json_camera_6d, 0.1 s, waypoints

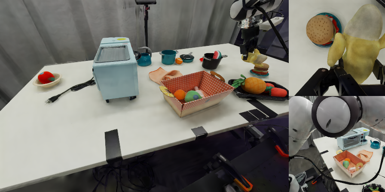R 622 -235 704, 30 84 44, -83 46 -31, 49. Camera 393, -4 -78 -63
{"arm": {"position": [0.622, -0.235, 0.704], "rotation": [0.465, 0.276, -0.841, -0.833, 0.459, -0.310], "gripper": 0.049}}

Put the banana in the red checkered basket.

{"arm": {"position": [0.621, -0.237, 0.696], "rotation": [0.466, 0.267, -0.843, -0.831, 0.458, -0.314], "gripper": 0.009}}
